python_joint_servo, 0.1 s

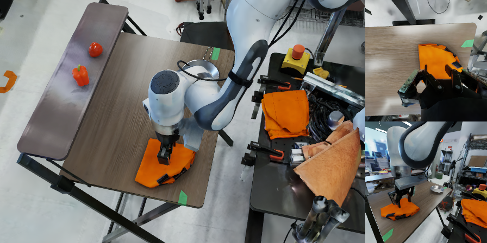R joints -10 50 30 -104 -39 143 43, 591 214 42, -1 2 -100, -1 100 2, 62. Camera 402 798 1173, 13 -52 -84, -97 -25 0
arm.servo_j([-0.171, 0.874, 0.521, -1.812, -0.676, 2.498, 0.748])
arm.gripper.move(0.062)

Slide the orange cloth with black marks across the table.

arm.servo_j([-0.146, 0.893, 0.512, -1.766, -0.681, 2.475, 0.768])
